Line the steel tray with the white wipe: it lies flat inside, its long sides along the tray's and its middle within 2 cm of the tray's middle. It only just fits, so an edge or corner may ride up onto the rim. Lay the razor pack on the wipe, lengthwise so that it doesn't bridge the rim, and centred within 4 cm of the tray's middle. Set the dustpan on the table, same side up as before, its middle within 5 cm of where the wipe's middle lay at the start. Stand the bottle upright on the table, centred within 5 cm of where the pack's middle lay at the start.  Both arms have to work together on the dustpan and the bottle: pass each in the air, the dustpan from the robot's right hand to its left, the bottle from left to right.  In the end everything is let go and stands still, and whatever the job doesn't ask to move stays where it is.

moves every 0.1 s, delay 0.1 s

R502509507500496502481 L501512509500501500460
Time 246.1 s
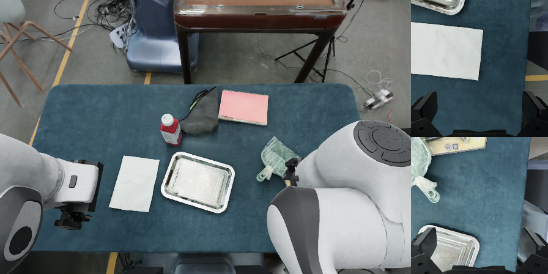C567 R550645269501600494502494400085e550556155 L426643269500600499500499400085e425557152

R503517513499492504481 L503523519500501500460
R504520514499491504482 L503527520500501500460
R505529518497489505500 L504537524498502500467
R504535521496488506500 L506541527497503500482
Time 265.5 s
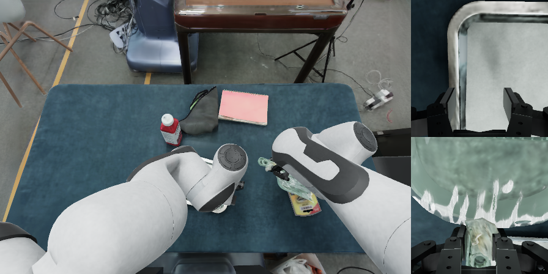C567 R554685302469595508476501403022e553551209 L512705289501600498403501524054e451564229

L488486498486478492500
L488490498486479492500
L489491499486479492500
L491491499486479491500
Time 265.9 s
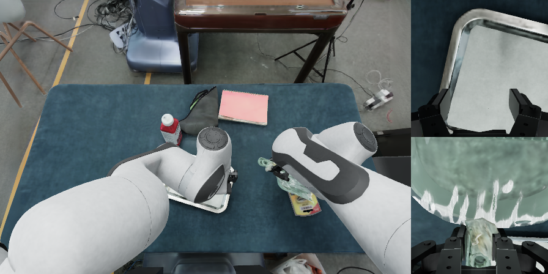C567 R554685302469595508476501403022e553551209 L507700290508599488400509500060e446562228

L492489499486479491500
L493488500486479491500
L493487500487478491500
L494486501487478490500
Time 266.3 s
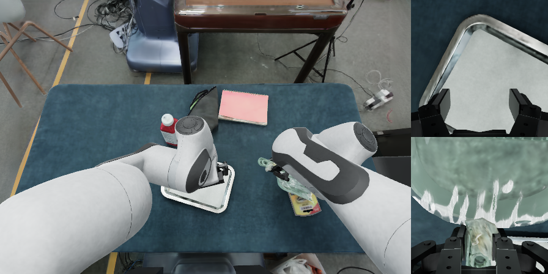C567 R554685302469595508476501403022e553551209 L502698291519596479404514476060e442561228

L495486501487478490500
L494486501487477490500
L494487501487477491500
L494487501487477491500
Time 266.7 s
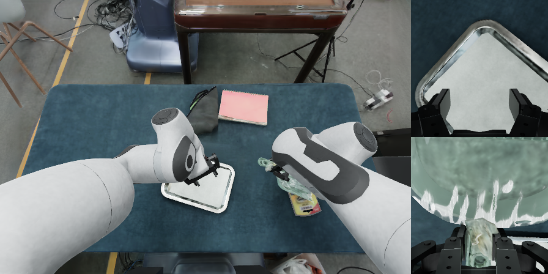C567 R554685302469595508476501403022e553551209 L497694292532591474413517453060e438560228

L494486501486476491500
R486500497 L494486501487476491500
R471500494 L494486502487476491500
R470500494 L497489501491483493500
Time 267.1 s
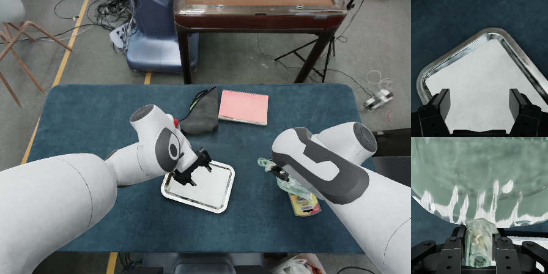C567 R553685301469595508477501403022e553551209 L493692293545585471428515432060e435559228

R463500494 L498489501492485494500
R458500494 L499489501492485494500
R453500493 L499488502491483493500
R449500492 L497488502491483493500
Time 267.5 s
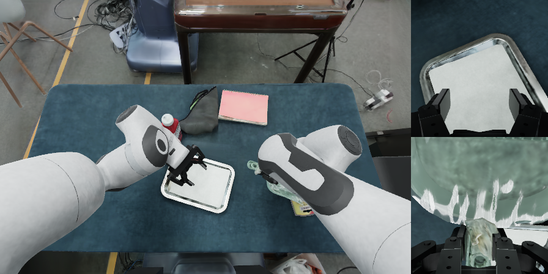C567 R543685299468595507478500402022e551550207 L491690294553580472440512421060e432559227

R448500491 L495488503491483493500
R449500491 L495488503491483493500
R450500491 L496488504491482493500
R451500491 L496488504492482493500
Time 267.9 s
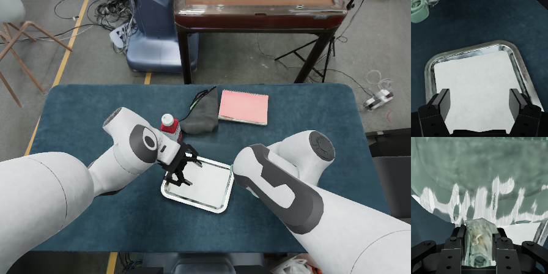C567 R528685295468595507478500402022e549550204 L488688294560575474453507412060e430558227

R451500492 L496488504492482493500
R450500494 L497488504492484493500
R449500497 L498488503493486493500
R458500499 L500489503495488494500
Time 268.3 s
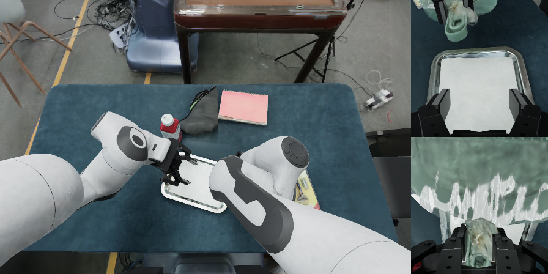C567 R514685292469595507478500402022e546549203 L485686295567571478468502405060e429557225

R462501503 L502491503497492495500
R467502506 L504492502498494496500
R469503509 L506493502499496497500
R474503510 L506493503499497497500
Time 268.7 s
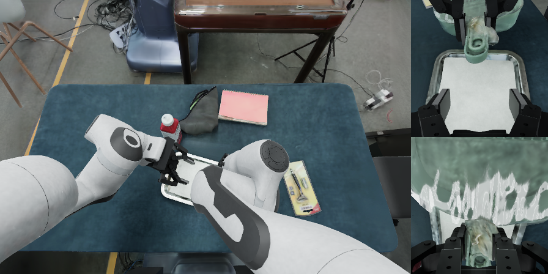C567 R504684290469595508478501402022e545549202 L484685295570569480473499404060e428557225

R475505512 L506494503500497497500
R477506513 L506494503500497497500
R478508513 L505495502500498497500
R479509513 L504497501
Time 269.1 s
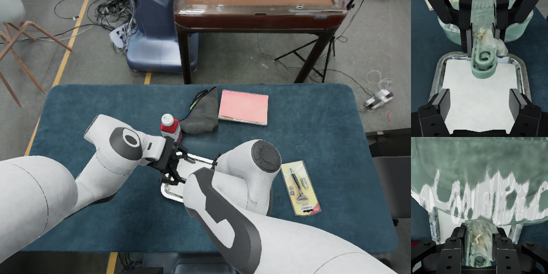C567 R500683291469595508478501403022e544549202 L485684296571568481476499403060e428557224

R480510513 L502499500
R480510513
R480510513
R482509513
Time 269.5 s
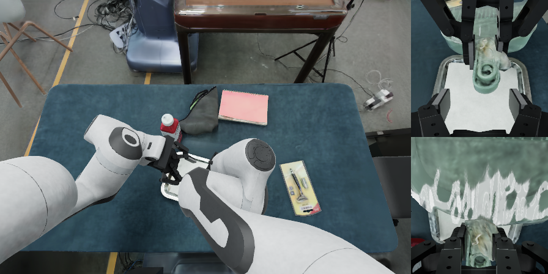C567 R497683291468594508477501403022e543550203 L485683296572567482477499403060e428557224

R485509512
R487509511
R489509510
R489509510
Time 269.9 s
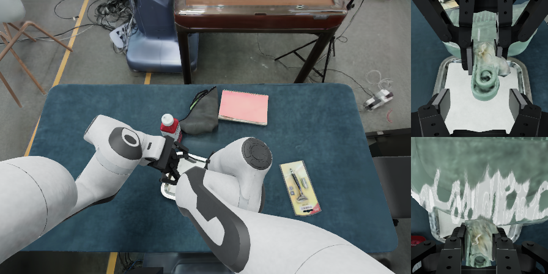C567 R495683292468594509477501403022e542550205 L485683296572567482476500403060e428557224

R491509508
R494509506
R499507503 L500500500500500500460
R502503501 L500500501500500500460
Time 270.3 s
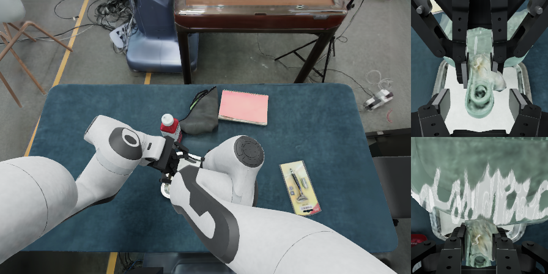C567 R492685294469595509476501403022e541551208 L485683296572567482476500403059e428557224

R503499500 L500500501500499500460
R503496499 L500500501500500500460
R503496499 L500500500500500500470
R503496500 L500501499500500500477
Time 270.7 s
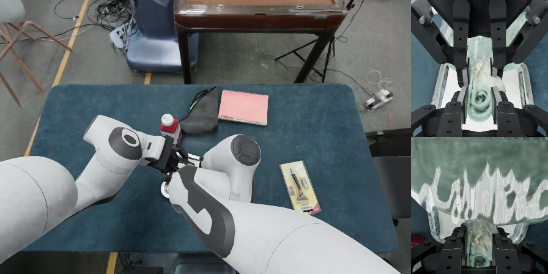C567 R492686294470595508476500403022e540551210 L485683296572567482476500403023e428557224

R503496500 L500501499500500500477
R503496500 L500501499500500500477
R503496500
R503496499
R503496499
R503496499
R502496499
R502496499 L499501499
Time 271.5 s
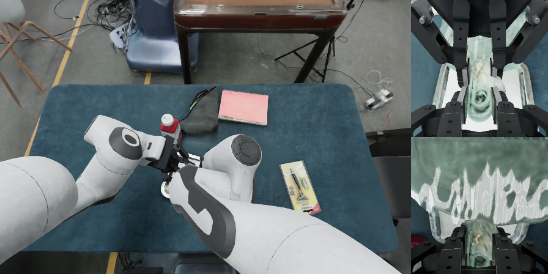C567 R492686294470595508476501403022e540551209 L486683296573567483476500403023e428557224

R501497499 L498502499
R500497499 L497502499
R499498499 L497503499
L496504499
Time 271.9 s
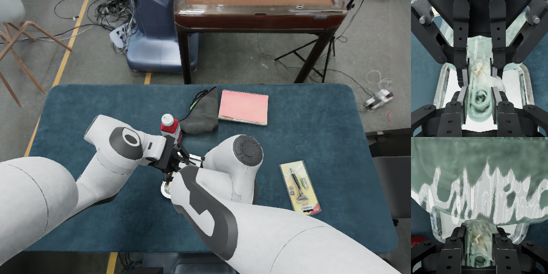C567 R493686294470595508476501403022e541551209 L486682296573566483476501403023e428556224

L496504499
L496504499
R499500500500499500536 L496505499
R499499500500499500536 L496505499
R499499500500499500536 L496505499
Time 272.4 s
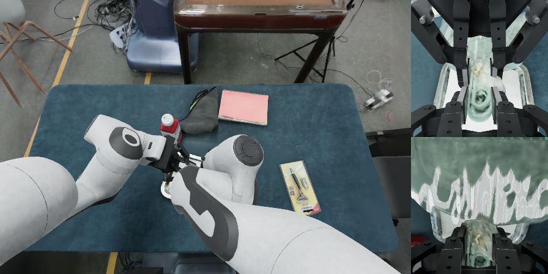C567 R493685295470595509476501403027e541551208 L486682296573566482476501403023e428556224

R498501499499499500527 L496504500
R504492495498499500516 L498501503
R511482493 L499500505
R514478494 L500499505
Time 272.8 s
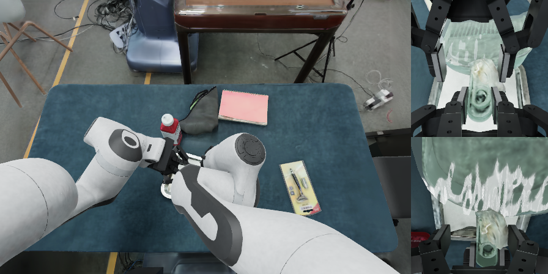C567 R493682295469595509476501403058e542550206 L485683295573566482476499403023e428556224

R526479494498505499500 L500499504
R538485493498510498500 L500499504
R543492491497512497500 L501499503
R547500491496514496500 L490501503
